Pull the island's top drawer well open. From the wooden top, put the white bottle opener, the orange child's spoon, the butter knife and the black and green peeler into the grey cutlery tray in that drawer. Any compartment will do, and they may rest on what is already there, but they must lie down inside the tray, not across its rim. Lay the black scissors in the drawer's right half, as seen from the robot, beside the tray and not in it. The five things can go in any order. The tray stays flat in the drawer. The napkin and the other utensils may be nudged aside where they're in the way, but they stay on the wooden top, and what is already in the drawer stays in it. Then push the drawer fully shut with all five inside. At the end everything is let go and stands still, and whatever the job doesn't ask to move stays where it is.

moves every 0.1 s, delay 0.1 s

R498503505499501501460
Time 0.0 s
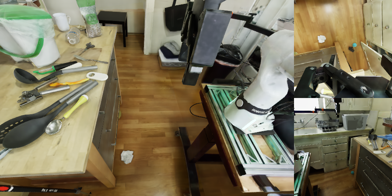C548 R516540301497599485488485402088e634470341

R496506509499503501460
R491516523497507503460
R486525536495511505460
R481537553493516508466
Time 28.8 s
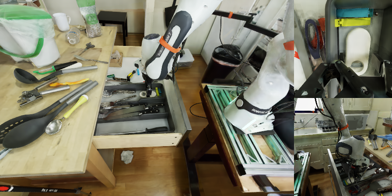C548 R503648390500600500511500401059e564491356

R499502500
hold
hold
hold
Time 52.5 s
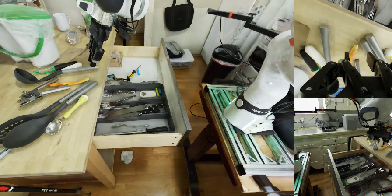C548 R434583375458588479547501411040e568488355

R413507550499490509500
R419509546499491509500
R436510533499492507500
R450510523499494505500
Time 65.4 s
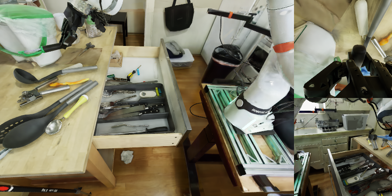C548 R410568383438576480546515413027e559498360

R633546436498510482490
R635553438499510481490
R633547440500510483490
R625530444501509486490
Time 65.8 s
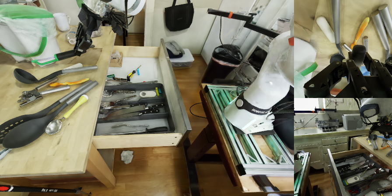C548 R437576365448583482541505409027e577481351

R612507448502509490490
R604493450503509493490
R599488451503509494490
R595498452503509494490
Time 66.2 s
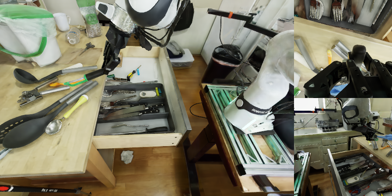C548 R464579350456589485533501406027e595472344

R592509452503510494490
R578532460504510494490
R565551468504510494490
R544570481504510494490
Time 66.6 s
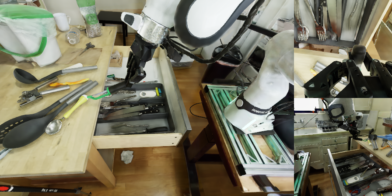C548 R487585336463592489525499403027e608469340

R527581491503509495490
R512588497503509495490
R502593499502508495490
R495591498501506496490
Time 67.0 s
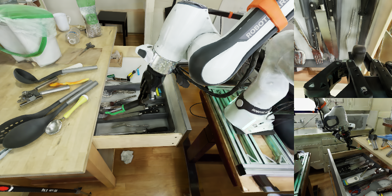C548 R495608335468595496515501401027e598472341

R490587496499505497490
R484577494
R481567492
R482553491
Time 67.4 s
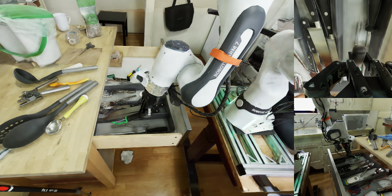C548 R494634336472596497510500401027e575482342

R485542490
R490532491
R494526491
R496518492
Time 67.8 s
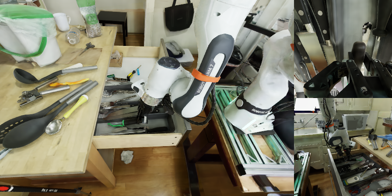C548 R491643336471596497510500401027e565488342

R497511492
R498506491499499501514
R498503491499499501513
R499502491499499501513
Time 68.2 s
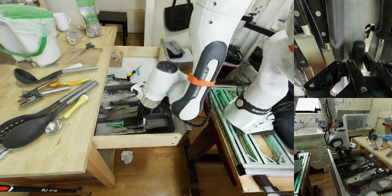C548 R491645336472596497510500401037e563491341

R499501491499499501506
R500501492
R500500495
R500500498
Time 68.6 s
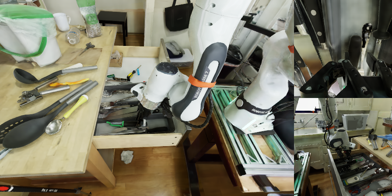C548 R491646334471596497511500401040e562491341

hold
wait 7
R501493500
R501486500
R501468500
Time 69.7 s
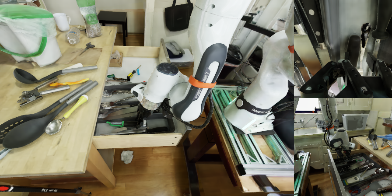C548 R490645334471595497511500401040e563490341

R501450500
R505430500
R510416500500499497500
R514404500500499497500
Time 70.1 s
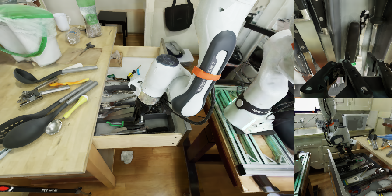C548 R486632334468595496511499401040e573484342

R517398502501498497500
R509400506501498497490
R501404508501497496490
R478422513501497496493
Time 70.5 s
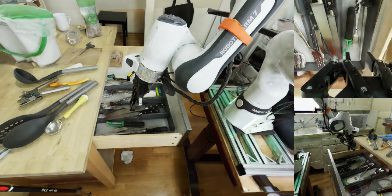C548 R485603336469595497511501401029e592473342

R456439518500497497500
R435464522499497497500
R421485526498496496500
R412499529498496495500
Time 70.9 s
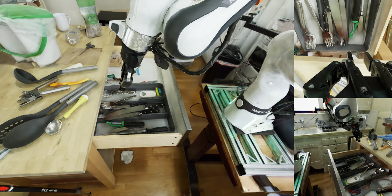C548 R471585343468595498511502401029e595472343

R406507530498496495500
R402508529499496495500
R401506527499496496500
R409504523499496496500
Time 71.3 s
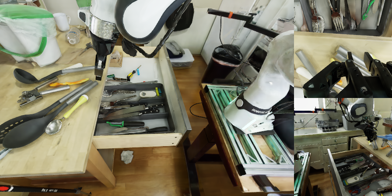C548 R446585354469595498512502401029e576481349

R417503520498496496500
R436502513498496497500
R451502507498496497500
R470502501499496497500
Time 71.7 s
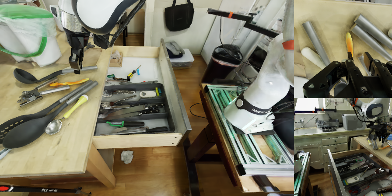C548 R426585361470595497513501401029e561493352

R484501496499496497500
R493500493499497497500
R498499491499497497500
R500499491499497497500
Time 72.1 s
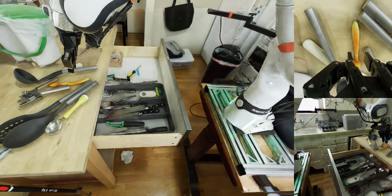C548 R421586362471596497513501401029e557498353

R501499490499497497500
R501500492499497498500
R500501494
R500501497
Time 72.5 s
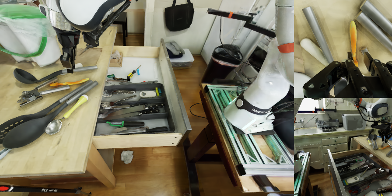C548 R422585360473596497516501401029e556499353

hold
hold
hold
hold
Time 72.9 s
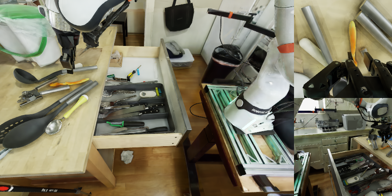C548 R421586360473596497516501401029e556499353

R500505499
R500510500499499500500
R498523501499497500500
R497535502499495501500
R495538503499495501500
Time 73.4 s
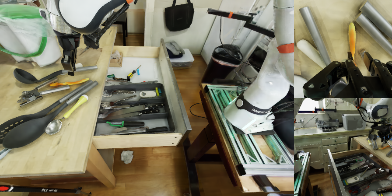C548 R422590360475597495519500402029e555501353

R493537502499497502500
R493530501499498503500
R493522500499499504500
R493513499499500504500
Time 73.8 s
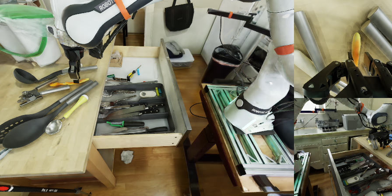C548 R422601361476597494522500402029e552505354

R494508499499500504500
R495503499500500504500
R495500499500500503500
R496500500500500503500
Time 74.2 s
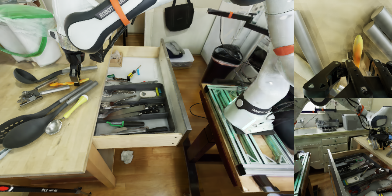C548 R422603361476597494522500402029e551506355

R496500500500500503500
R496500500500500503471
R497500500500500503471
R499501500500500502474
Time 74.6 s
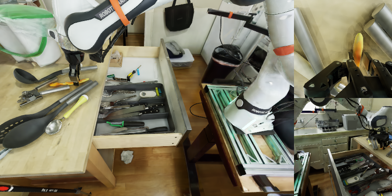C548 R420603360474596494522500402017e551506355

R501501500500500501484
R502501500500500500486
R503501500500500500486
R503501500500500500486
